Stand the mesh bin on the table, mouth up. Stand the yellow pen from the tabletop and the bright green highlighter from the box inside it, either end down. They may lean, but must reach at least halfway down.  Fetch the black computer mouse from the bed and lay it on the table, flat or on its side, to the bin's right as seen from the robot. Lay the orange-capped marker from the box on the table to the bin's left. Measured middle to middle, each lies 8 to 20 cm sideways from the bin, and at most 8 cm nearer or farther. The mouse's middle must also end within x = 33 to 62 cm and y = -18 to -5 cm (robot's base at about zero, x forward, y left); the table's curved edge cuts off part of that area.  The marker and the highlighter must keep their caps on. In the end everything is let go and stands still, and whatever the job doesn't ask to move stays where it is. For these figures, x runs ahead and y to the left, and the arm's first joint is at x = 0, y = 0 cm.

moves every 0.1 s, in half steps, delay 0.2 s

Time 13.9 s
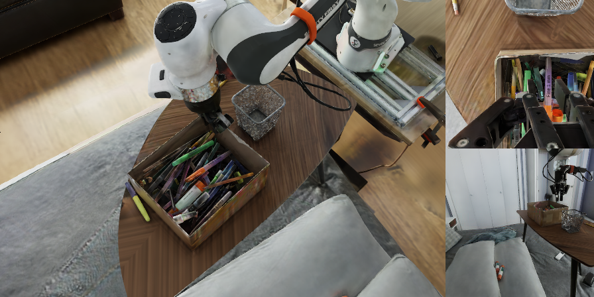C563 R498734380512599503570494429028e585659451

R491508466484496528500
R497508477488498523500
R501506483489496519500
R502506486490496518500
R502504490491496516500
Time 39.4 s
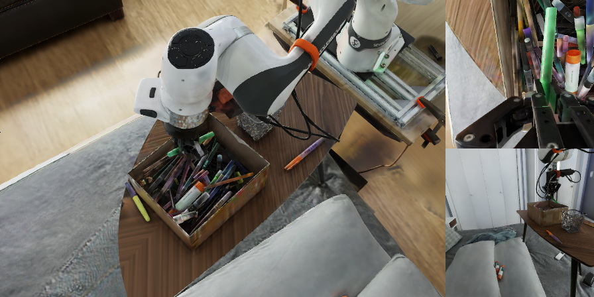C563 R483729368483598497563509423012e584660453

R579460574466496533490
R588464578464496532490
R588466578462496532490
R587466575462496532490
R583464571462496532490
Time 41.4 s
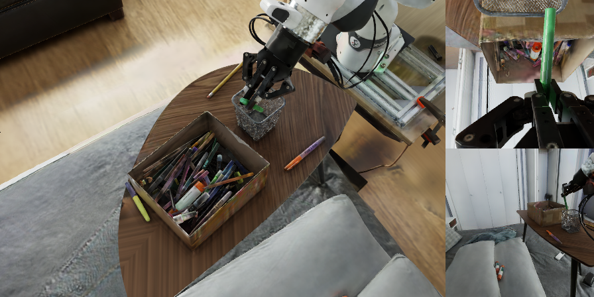C563 R517722388447566446570499429012e616646506

R468472514499508506490
R466472513499508506490
R466472513500508504490
R467474510500506504490
R474480504501504503490
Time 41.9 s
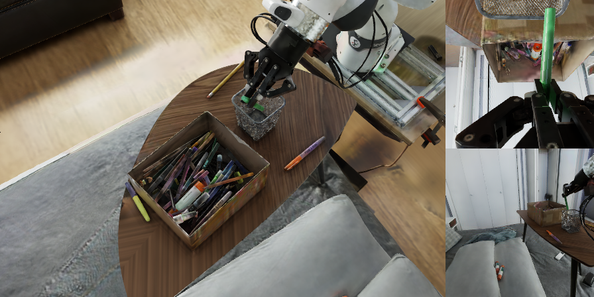C563 R516721390445565447569499428012e617646506

R482488501
R489498500
R494504499
R499506497
R502506494
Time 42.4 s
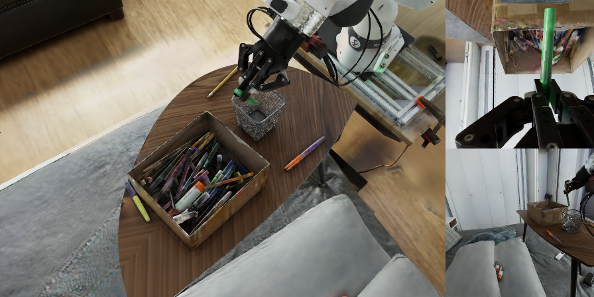C563 R513718391443563448568500426012e618647506

R503506493
R502504494
R500504496
hold
hold
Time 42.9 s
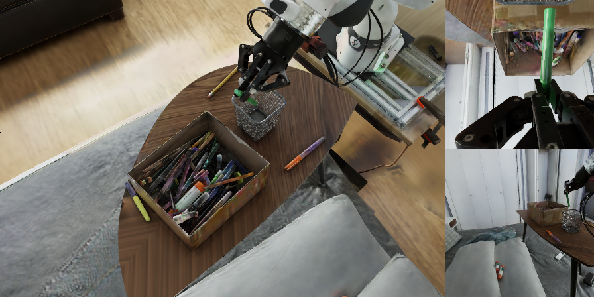C563 R513718391444564448568500426012e617647506

hold
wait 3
R511526509
R521554518
R522558518
R528576525
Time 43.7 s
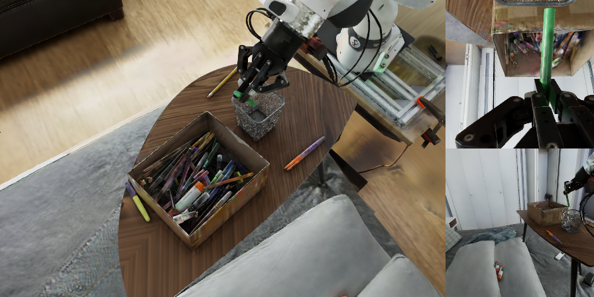C563 R513720391444564448568500427012e617646504

R531578529
R532578531
R524558526e538500438
R523550523e535502439
R519542521e534504443
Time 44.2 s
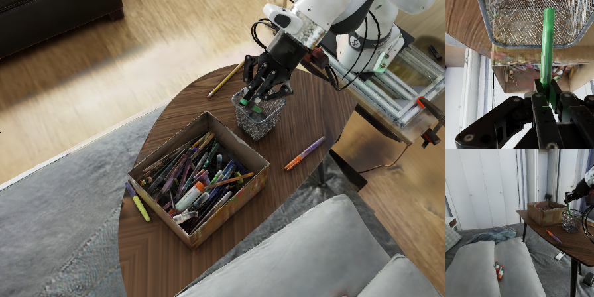C563 R517734394444565448568501427012e621646495

R517540521
R518540519
R519534517
R515528515
R513522516
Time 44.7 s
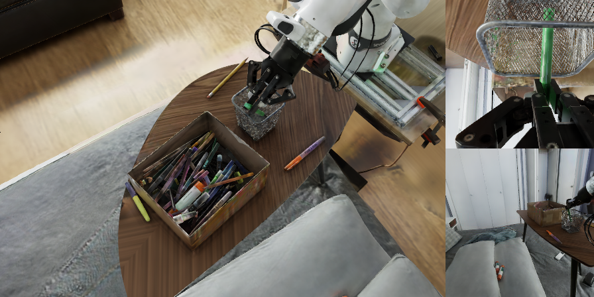C563 R519739396444565448568501427012e624646487

R510520517
R509520519
R507516518498500504514
R505514518498500504512
R504510517500500504512
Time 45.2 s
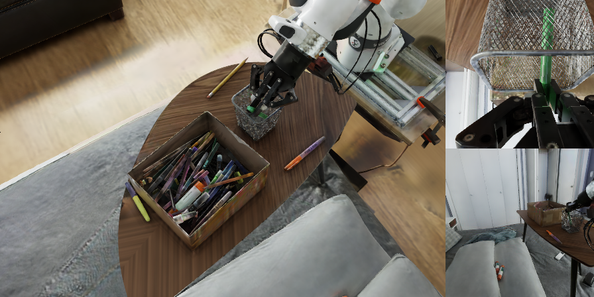C563 R521743396445565448568499426012e625646483

R504506517
R504504517
R503502514
R503502514
R503502514
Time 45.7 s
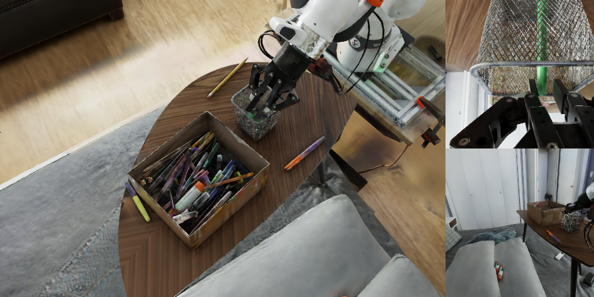C563 R521744397445565448568499427024e625646482

R503500512
R503496508
R502494505
R502494501
hold
